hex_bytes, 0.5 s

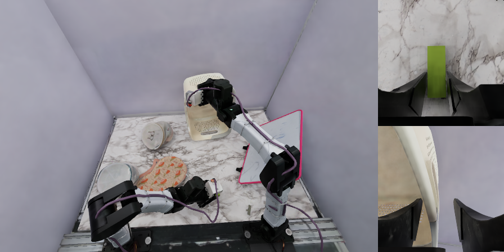R 82 447 643, -38 14 91, -4 -99 13, 55. L 79 803 232, 77 59 25, 32 0 -95, 34. Camera 822, -2 76 65, 100 3 0

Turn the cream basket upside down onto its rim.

7FC7FA7FC7EF7F47F66628037FE8057F680D80CFFF
